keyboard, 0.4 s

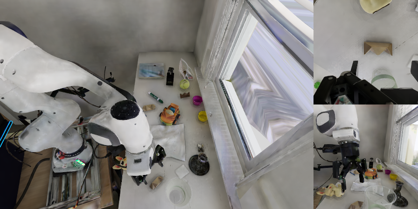R -13 629 172, 19 97 -18, 69 0 72, 83. Camera 720, 0 77 63, 100 0 0

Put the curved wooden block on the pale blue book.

> d4 f20 s4 e2 x1
